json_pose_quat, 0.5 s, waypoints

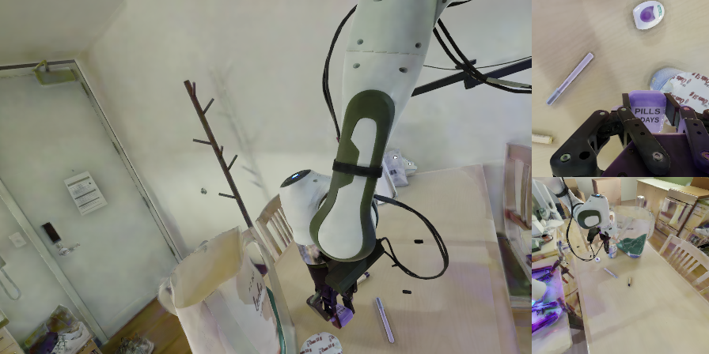R 516 79 133, 2 2 -100, 43 90 3, 44. Camera 258 520 623, 56 -80 -24, -81 -46 -37
{"arm": {"position": [0.516, 0.079, 0.133], "rotation": [0.008, 0.218, 0.976, 0.013], "gripper": 0.044}}

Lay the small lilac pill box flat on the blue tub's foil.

{"arm": {"position": [0.528, 0.108, 0.125], "rotation": [0.002, 0.197, 0.980, 0.000], "gripper": 0.004}}
